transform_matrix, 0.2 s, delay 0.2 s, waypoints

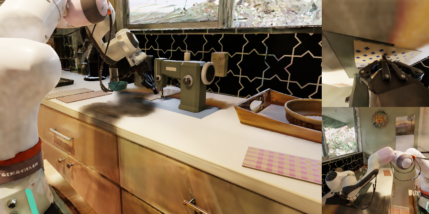R 698 309 20, 26 -44 -86, 93 36 9, 0. Camera -74 -563 293, 65 70 -29, 73 -68 0
matrix: -0.272 0.927 0.259 0.698 0.820 0.364 -0.442 0.309 -0.504 0.092 -0.859 0.020; gripper: 0.000

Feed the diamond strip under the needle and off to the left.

matrix: -0.304 0.933 0.193 0.634 0.862 0.356 -0.361 0.299 -0.405 0.057 -0.913 0.000
